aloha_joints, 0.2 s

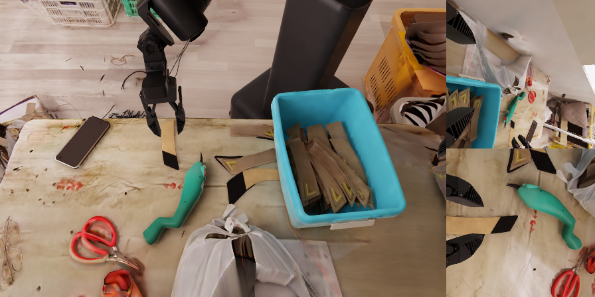R joints -15 -9 28 -89 35 53 57, 455 -74 56, 25 38 -89, 84 -54 0, 45. L joints 37 11 58 -141 7 41 -70, 267 435 319, 75 -32 -57, -41 -91 -2, 94. Camera 609 315 723, -30 -34 -89, -75 67 0
[0.652, 0.187, 1.020, -2.454, 0.129, 0.721, -1.215, 1.00, -0.254, -0.153, 0.486, -1.547, 0.616, 0.922, 0.991, 0.48]

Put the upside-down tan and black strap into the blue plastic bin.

[0.652, 0.187, 1.020, -2.454, 0.129, 0.721, -1.215, 1.00, -0.282, -0.182, 0.501, -1.524, 0.541, 0.939, 0.950, 0.48]
